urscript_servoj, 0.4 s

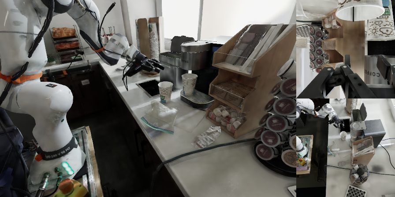R joints 50 14 -12 -119 -69 100 133, 563 142 202, 48 -81 -33, 86 51 2, 50. Camera 169 -551 464, 35 80 -49, 89 -44 -9
servoj([0.8740, 0.2461, -0.2167, -2.0747, -1.2060, 1.7452, 2.3180])
rq_move(111)

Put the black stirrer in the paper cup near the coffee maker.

servoj([0.8781, 0.2582, -0.2114, -2.0648, -1.2054, 1.7130, 2.3082])
rq_move(109)
